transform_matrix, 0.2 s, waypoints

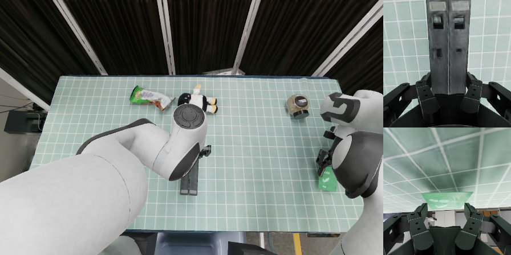R 374 -495 46, -77 13 -62, -16 -99 -1, 64. L 370 49 117, 1 -1 -100, 8 -100 1, 57. Camera 167 24 852, 39 4 -92, 12 -99 0
right matrix: 0.615 -0.158 -0.772 0.374 -0.091 -0.987 0.129 -0.495 -0.783 -0.009 -0.622 0.046; gripper: 0.064
left matrix: 0.997 0.081 0.008 0.370 0.081 -0.997 -0.009 0.049 0.007 0.010 -1.000 0.117; gripper: 0.057

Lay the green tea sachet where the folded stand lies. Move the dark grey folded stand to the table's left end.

right matrix: 0.609 -0.156 -0.778 0.369 -0.096 -0.988 0.122 -0.493 -0.787 0.000 -0.617 0.063
left matrix: 0.997 0.073 -0.004 0.363 0.073 -0.997 -0.003 0.054 -0.004 0.003 -1.000 0.121; gripper: 0.017
